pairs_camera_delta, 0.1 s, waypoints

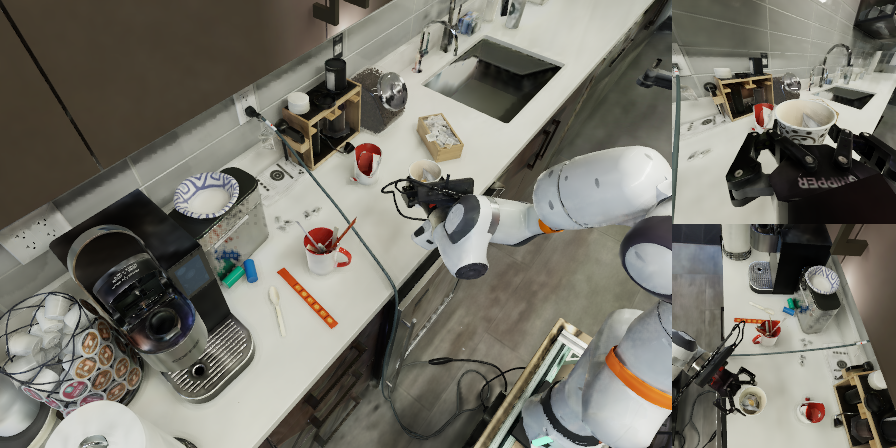R 235 -125 1140, -15 -66 74, 99 -12 9, 82. Camera 999, -1 -62 -79

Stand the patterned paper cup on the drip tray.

position x=-30 y=+57 z=-57 rotation rx=-1.6 ry=-1.5 rz=-2.7 grip=+1
